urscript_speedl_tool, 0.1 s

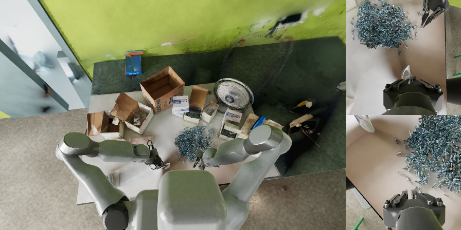R 210 1245 230, -5 100 2, 51 1 86, 13. L -38 1216 228, 48 88 -4, 30 -21 -93, 2. Camera 1288, 1 89 45, 100 -1 0

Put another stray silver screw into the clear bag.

speedl(in_tool([-0.050, 0.027, 0.024, -0.03, -0.08, 0.10]), a=5) # right
rq_move(214) # right
speedl(in_tool([0.000, 0.000, 0.000, 0.00, 0.00, 0.00]), a=5) # left
rq_move(255) # left
